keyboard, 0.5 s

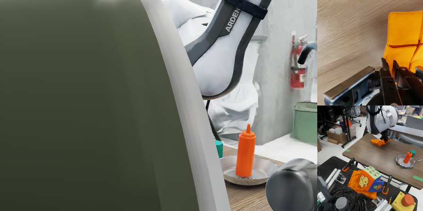R -49 312 870, -11 92 37, -97 -2 -26, 10. Camera 370, 0 23 97, 100 0 0

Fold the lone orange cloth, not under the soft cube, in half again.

> d9 r72 s42 x9
